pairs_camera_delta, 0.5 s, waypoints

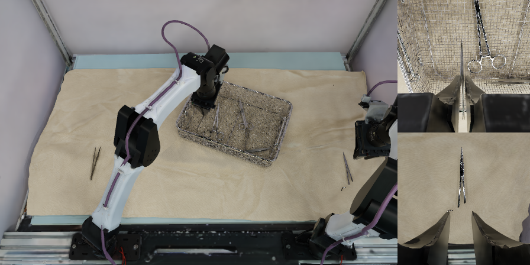R 482 64 916, 1 20 98, 100 -1 -1, 26. L 22 -73 1020, 13 24 96, 92 32 -21, 4. Camera 934, -1 -52 -86

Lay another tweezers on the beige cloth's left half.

R: position x=+0 y=+0 z=+0 grip=+1 | L: position x=+4 y=-15 z=-12 rotation rx=+2.5 ry=+1.6 rz=-0.7 grip=-4
